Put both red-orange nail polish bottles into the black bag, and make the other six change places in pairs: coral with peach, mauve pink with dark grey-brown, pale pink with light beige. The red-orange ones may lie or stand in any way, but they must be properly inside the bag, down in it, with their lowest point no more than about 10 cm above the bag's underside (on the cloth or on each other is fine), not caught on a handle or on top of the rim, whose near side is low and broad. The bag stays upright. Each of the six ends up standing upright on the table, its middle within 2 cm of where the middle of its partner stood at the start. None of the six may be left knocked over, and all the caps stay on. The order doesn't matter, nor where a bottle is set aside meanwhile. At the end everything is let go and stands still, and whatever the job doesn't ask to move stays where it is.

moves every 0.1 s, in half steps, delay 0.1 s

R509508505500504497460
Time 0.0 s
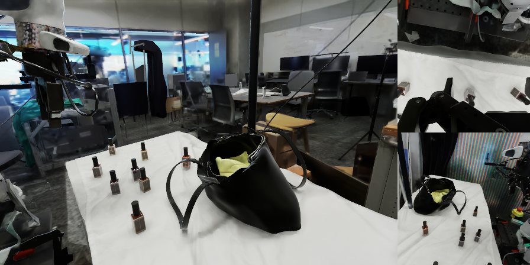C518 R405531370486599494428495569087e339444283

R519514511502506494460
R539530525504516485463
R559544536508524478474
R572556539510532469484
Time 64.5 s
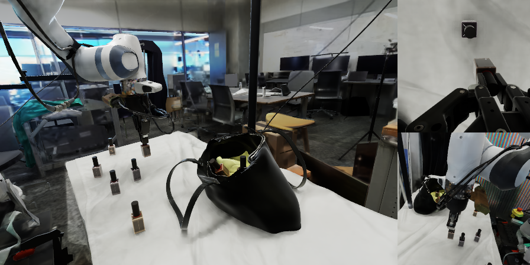C518 R444563426504600500445502583017e404448324

R462538599499500507490
R464542600499500507490
R466548597499500507490e542562577
R470552589498500509490e535562576
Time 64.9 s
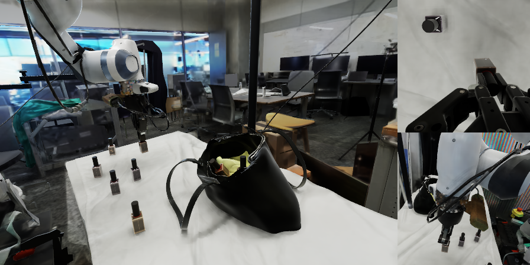C518 R438565439504600501445501583017e409453331

R478550570496500507490
R484554554498500506490
R488556542
R492556532
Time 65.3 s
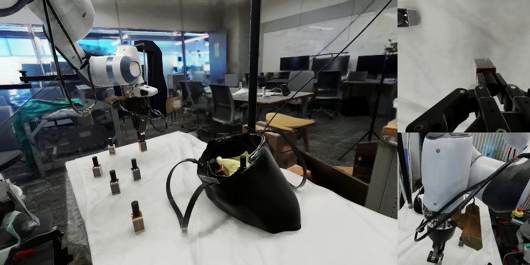C518 R434569449502600501445500583017e412458339

R492550525
R493548520
R493546515
R494546510
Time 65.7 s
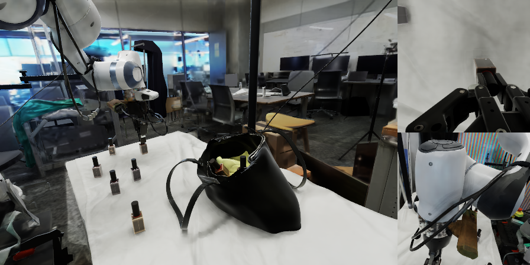C518 R434573451501600501445500584017e414462342

R494546510
R494542510
R494542510
R493544512
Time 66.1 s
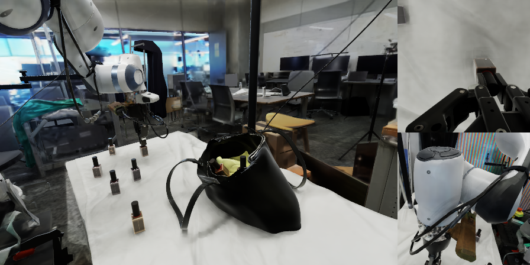C518 R434576451501600500445501584017e415463343

R493540512
R493536512
R493530512
R493528512
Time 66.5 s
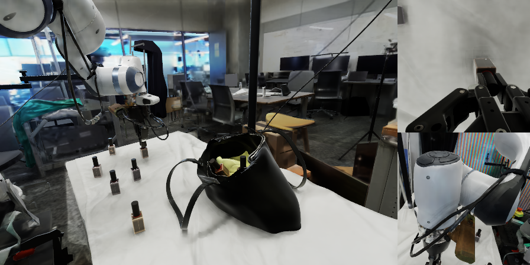C518 R434578451501600500445501584017e415464343

R494524510
R495518509
R498508506
hold
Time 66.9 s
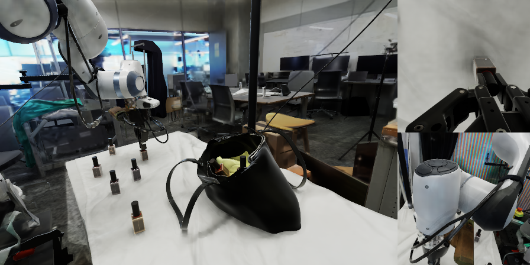C518 R433581452500600500445500583017e416466345

hold
hold
R501500496
R501500496
R501500496
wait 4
R501500496498500499530
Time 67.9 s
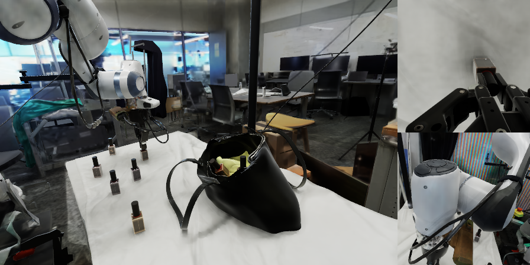C518 R433581453500600500445500583017e416466345

R501500496498500499530
R500500497498500499528
R497498497500500500518
R496470499500500500509
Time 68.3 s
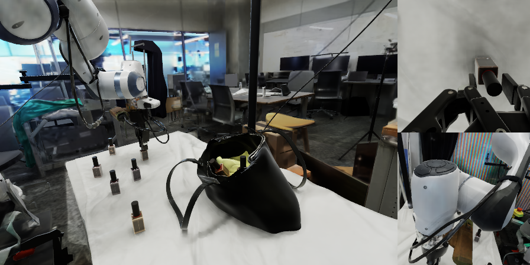C518 R434581453500600500445500583042e416466345

R493444499
R473422504503498497500
R456410505505496494500
R431416505507494488500
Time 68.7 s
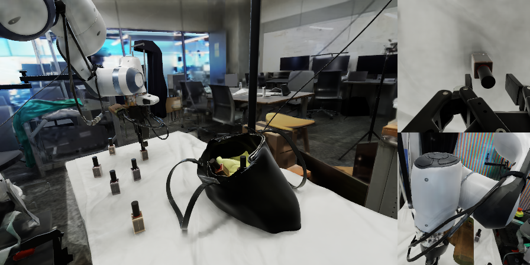C518 R433576455502600502444499583047e414464344

R413432501509492486500
R402450499513492482500
R402462502515490479500
R405468501516490474500
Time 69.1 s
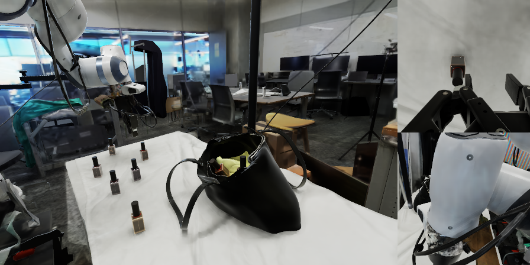C518 R422567458508599508440498580047e407457343

R405472504516490474500
R407474506518490476500
R408476507518490476500
R436482501513492482500e435468490
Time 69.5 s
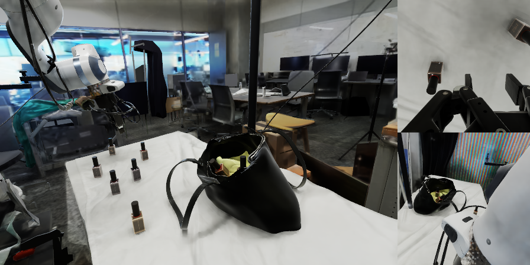C518 R407564461518597517436499577047e398452342

R445490504511494483500e446476496
R455494507512496486500
R458498509512496486500
R468500507508496491500
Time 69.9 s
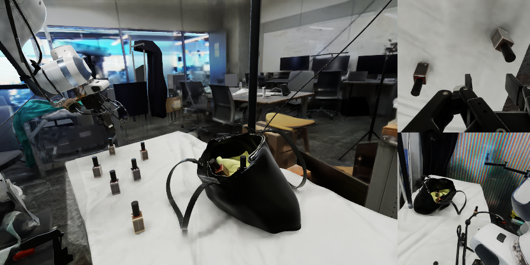C518 R397563462525594523433500574047e392449343

R476506506506498492500
R485512508507498495500
R489516509505498497500
R489518509
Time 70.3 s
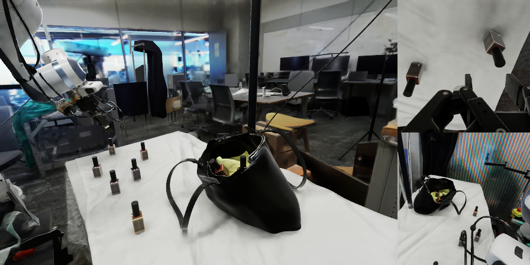C518 R394564463529592525432501573047e390449344

R487520510503498500500
R485522511
R486522514504498501500
R484520516
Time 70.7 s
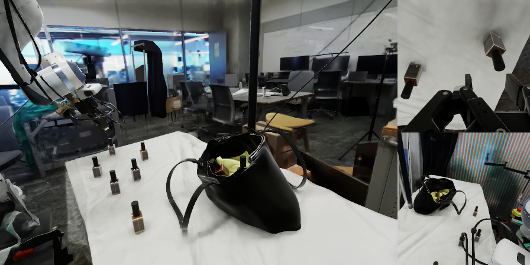C518 R393566464530592526432502573047e390450345

R488516514
R490510512
R493506512
R494502513
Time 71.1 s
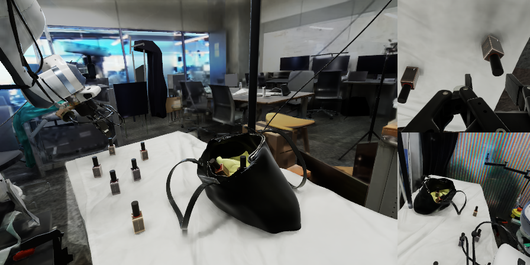C518 R392568464530591527431502573047e390451346

R494502513
R493502512
R494502510
R495502509
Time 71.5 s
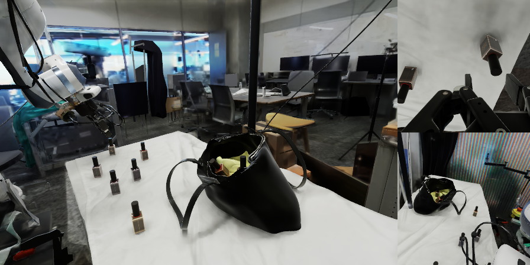C518 R392568465530591527431501573047e390451346

R498502506
hold
hold
hold
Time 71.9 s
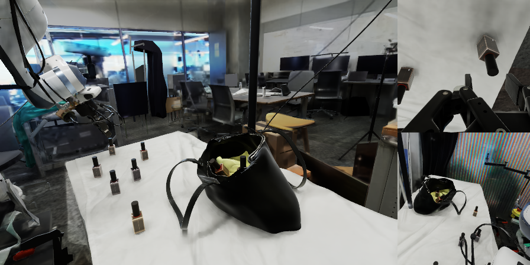C518 R391568466529591528431500573047e390451347

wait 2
R487478494500494497500
R472456490500488497500
R482472503500480497500
R494492513498474499500
R513534513497474500500
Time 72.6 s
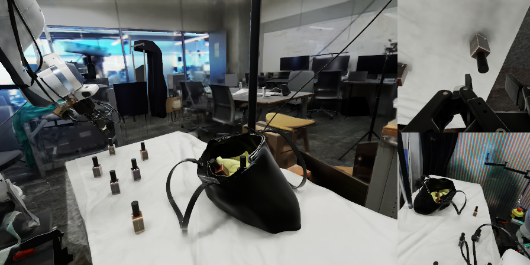C518 R388566467528591531427499569047e390451347

R521568512497476500500
R521584512497482500500
R514586514497488503500
R504566517497492503500
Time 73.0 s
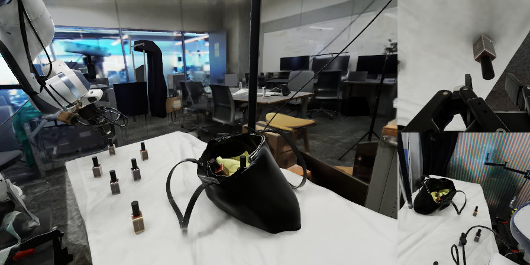C518 R391573468526591533421501561047e393454349

R499546517
R498522514
R498506512
R499498507503500500490
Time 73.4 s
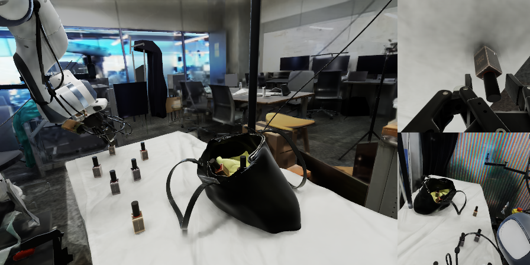C518 R391581469524592532419501559047e397459354

R501494506501500498490
R500496503500500500487
R502496501500500500494
R503498500500500500466
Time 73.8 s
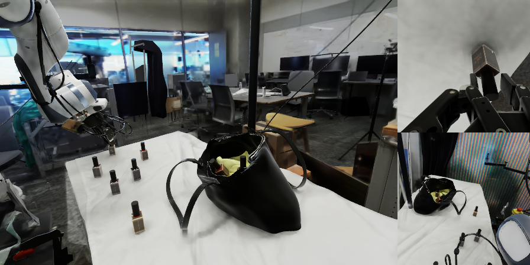C518 R391581470524591533419500559035e397459354

R501498498500500500470
R501500498500500500474
R500500497500500500484
R500488497500500500484
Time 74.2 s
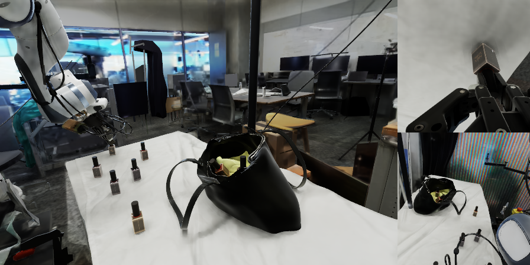C518 R391581471524591533419500559017e397459354

R500474497500500500484
R501458493500504500490
R502444488500506500490
R508434462498516499490
R514430433496524499490
R521446403494532498490
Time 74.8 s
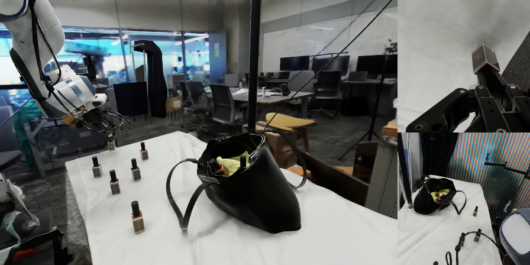C518 R391576472524591534421498562017e396457353

R526460381495540496490
R524486371495542496490e431436430
R521502375494540495490
R517506395495530496490
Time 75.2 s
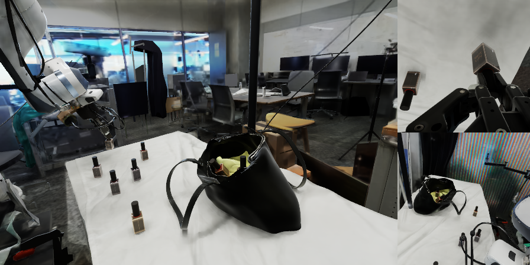C518 R394571460529591529434498575017e390450345

R513516419495522496490
R509522440497516497490
R506528453498512499490
R503522466498508499490
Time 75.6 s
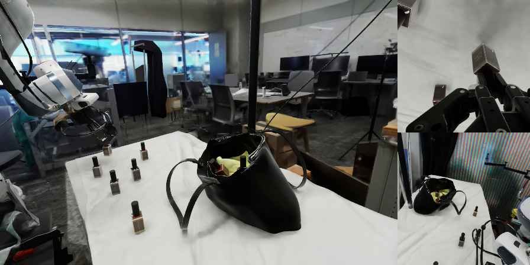C518 R396574450533591523442500582017e386447341

R502520476
R500518484
R499520489
R498524490
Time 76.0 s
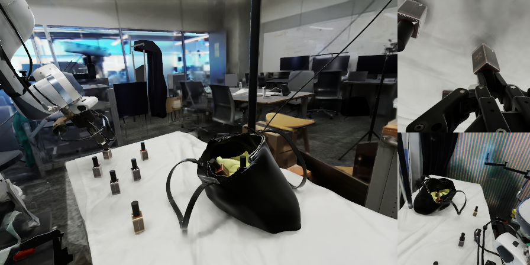C518 R397576447534591522445500583017e386447341

R496522492
R495522493
R497522495
R495518496
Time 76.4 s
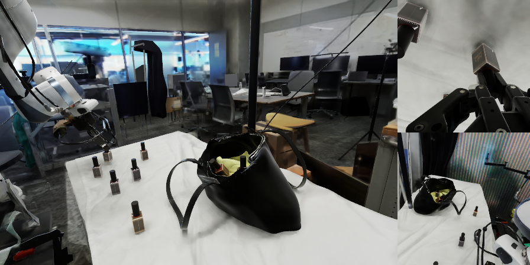C518 R397578447534591522445501583017e386447342

R497514497
R497510497
R497506497
R496504499
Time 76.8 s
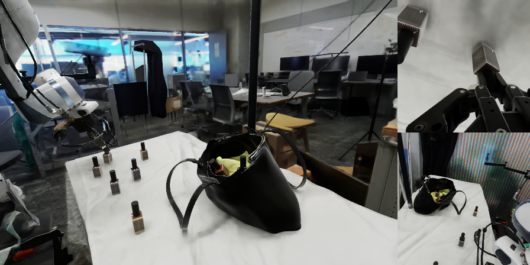C518 R397580447534591522445501583017e387448343

R496504499
R498504499
hold
hold
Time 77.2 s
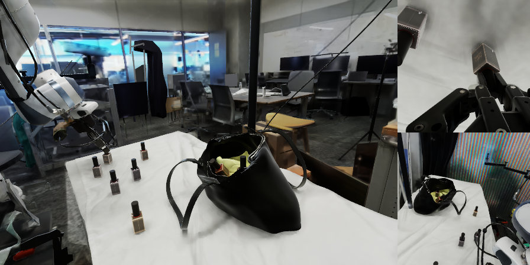C518 R396581447534591522445501583017e387448343

hold
hold
hold
R501500498500500500530
R501500498500500500530
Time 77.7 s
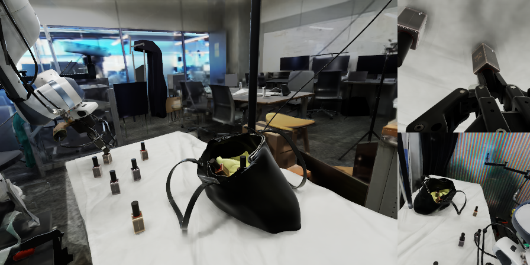C518 R396581447534591522445501583017e387448343

R501498498500500500529
R501498498500500500519
R498480496500500500509
R494460495
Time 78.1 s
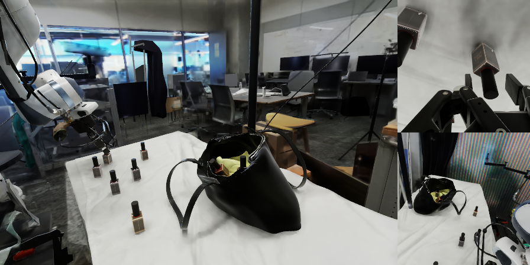C518 R396581447534591522445500583047e387448343

R491434480
R490412465
R494410438
R499416413
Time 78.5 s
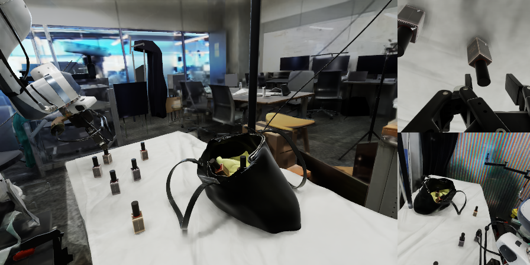C518 R395574447532592523445498584046e383445339

R506432393497498495500
R509446383498498493500
R510462404498498493500
R512476408498500493500
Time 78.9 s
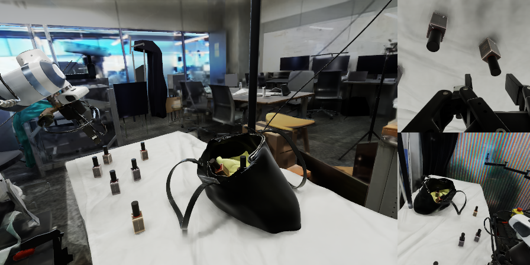C518 R394565437531592523445498584046e370439327

R512484417498500493500
R509492424
R504494439
R503504453
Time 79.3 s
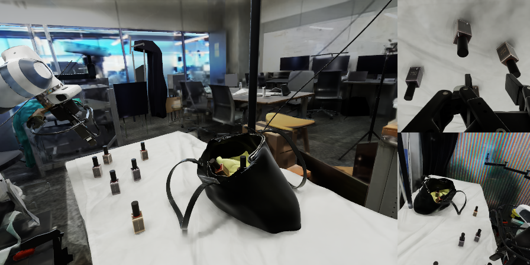C518 R395563426534591523446499584046e360437319

R501510464
R502516470
R502518476
R505518478
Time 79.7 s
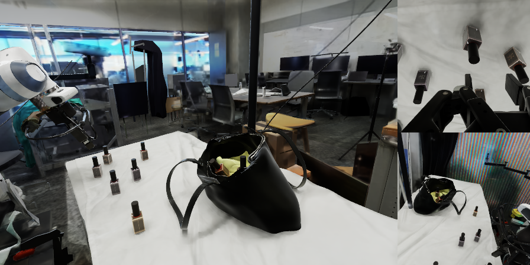C518 R395564422534591523445499584046e357437316

R508518481
R510518482
R508518484
R503514487
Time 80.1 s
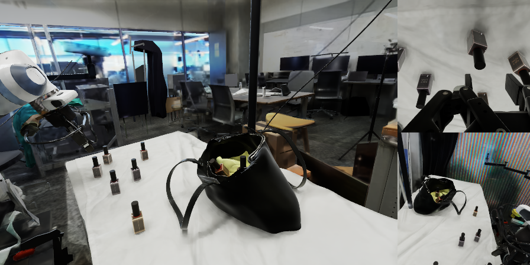C518 R396567420534591523445499583046e357437317

R501510493
R499508494
R500506497
R500506497
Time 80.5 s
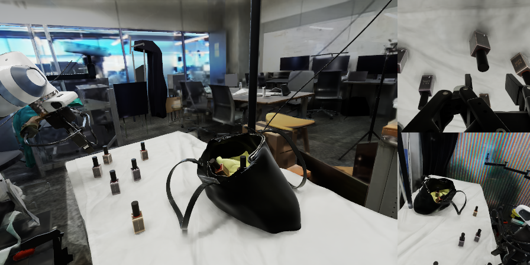C518 R396567419534591523445500583046e357437317

R500506497
R500504497
hold
hold
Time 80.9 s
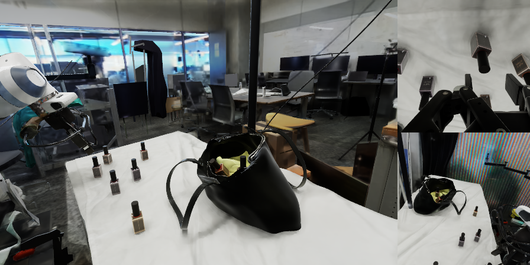C518 R396568419534591522445500584046e357437317

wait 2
R503522503
R507546504
R509562508
R510570513
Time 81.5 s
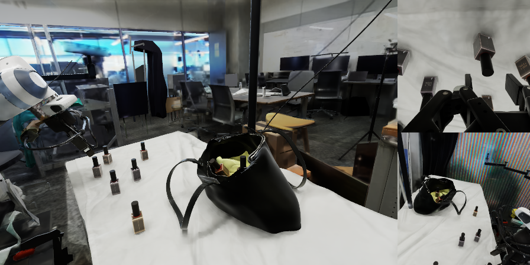C518 R397570418536590522445501583046e357438318

R506558521501500508500
R504544527501500508500
R502526525501502506500
R502512520
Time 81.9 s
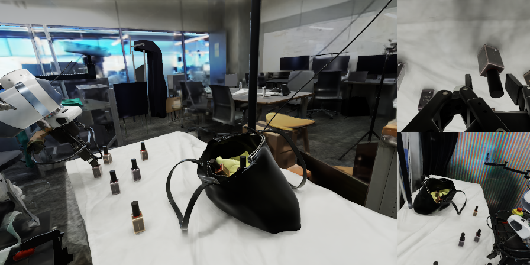C518 R398580418534591523444500583046e370439326

R503502515498502499490
R504498511500502497490
R506496508498502496487
R508496506498502496494
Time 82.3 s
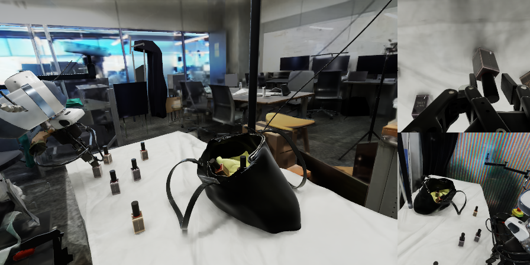C518 R397581419533592523444499583035e375439328

R506496505498500496466
R505498504498500499470
R502500501498500499475
R500502500500500500484
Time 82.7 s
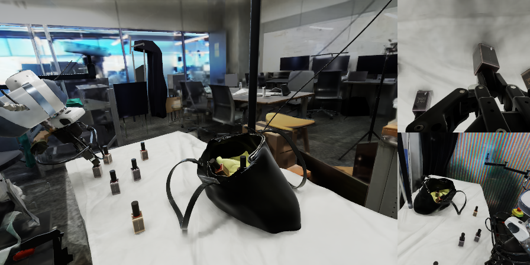C518 R399581420534591523445500583017e375439328

R497486500500500500484
R497468500500500500484
R487452510500496500490
R482436519501492498490
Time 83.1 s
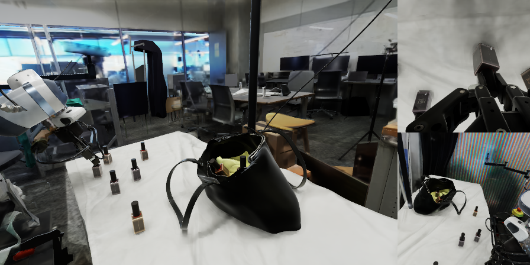C518 R398580420533592522446500584017e375439328

R478438520502490494490
R479446519504490493490
R487460513504492493490
R494470508502494494490
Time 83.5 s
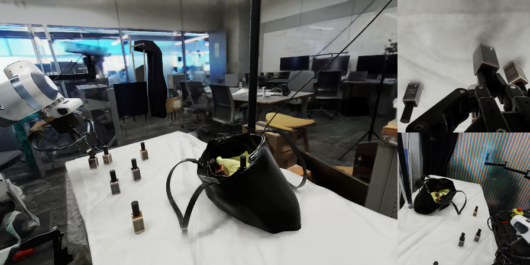C518 R394573425532592523443500582017e366438325

R498478506
R499480507500496497490
R498478509
R497478510500496497490
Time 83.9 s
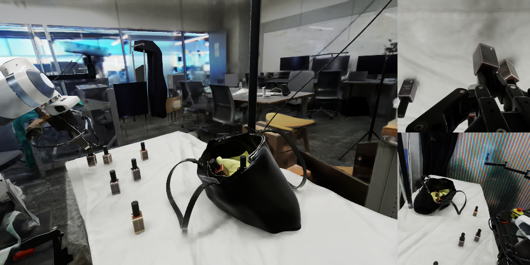C518 R392572426532592524441500581017e364438324

R498480509
R503482505
R506484502
R508486499
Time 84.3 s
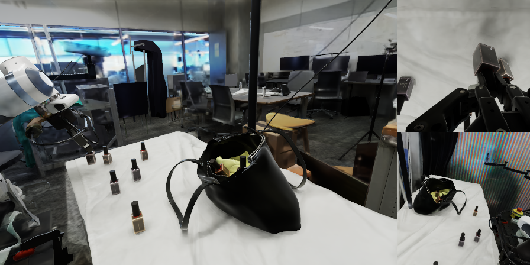C518 R391570428532592524441500580017e364438324

R507488498
R507488498
R507488498
R507488498
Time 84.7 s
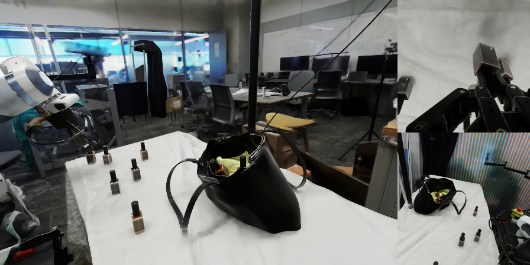C518 R391570428532592524440500580017e364438324

R507490498
R505494497
R503498497
R501502496
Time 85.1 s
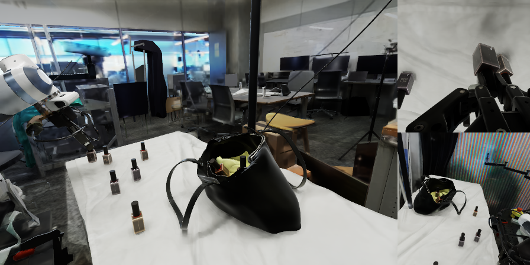C518 R392568428533591524440501580017e362438323

R499504494
R499504494
R500504497
hold
